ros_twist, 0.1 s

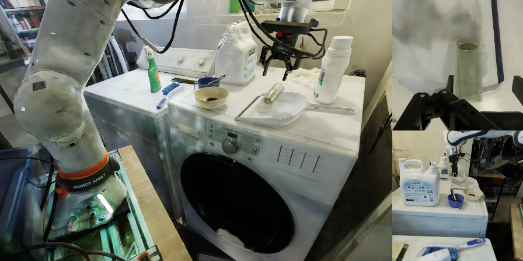R 674 -19 104, -24 -1 -97, -28 96 6, 74. Camera 81 -486 357, 39 74 -56, 86 -50 -7

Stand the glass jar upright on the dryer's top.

twist: {linear: {x: 0.007, y: 0.002, z: -0.073}, angular: {x: 0.00, y: 0.00, z: 0.00}}
gripper: {position: 0.074}
